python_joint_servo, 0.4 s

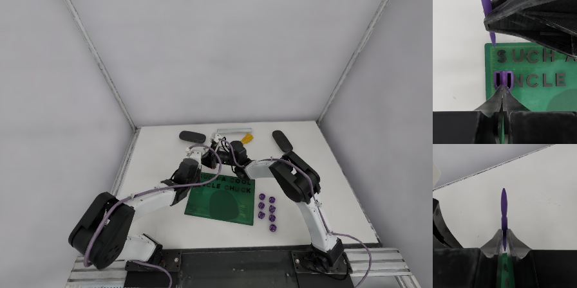R joints 40 132 78 50 -37 11, 386 155 120, 23 97 -4, 95 -23 -22, 6. L joints -29 80 33 8 -14 -14, 321 165 71, 76 -15 -63, -17 -98 3, 1. Camera -115 52 825, 64 3 -76, 1 -100 -3
right.servo_j([0.697, 2.296, 1.360, 0.878, -0.652, 0.193])
right.gripper.move(0.006)
left.servo_j([-0.512, 1.401, 0.584, 0.138, -0.237, -0.238])
left.gripper.move(0.001)

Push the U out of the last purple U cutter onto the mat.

right.servo_j([0.722, 2.304, 1.303, 0.945, -0.628, 0.208])
right.gripper.move(0.000)
left.servo_j([-0.522, 1.479, 0.542, 0.247, -0.274, -0.240])
left.gripper.move(0.000)
